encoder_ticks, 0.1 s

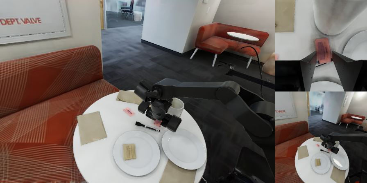R joints -4 135 106 -57 23 80, 461 -100 43, 3 -39 -92, -100 -9 0, 32. Camera 295 318 522, 48 -64 -60, -74 -66 11
2001,3589,3259,1399,2309,2954,32

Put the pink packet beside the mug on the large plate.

2017,3496,3100,1405,2313,3088,29
